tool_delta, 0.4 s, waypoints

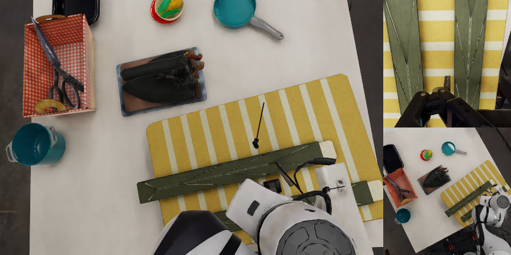R 54 633 -71, -1 100 0, 22 0 -98, 70. Camera 784, -17 97 17, 98 18 0

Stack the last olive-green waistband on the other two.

R503499543500501500499
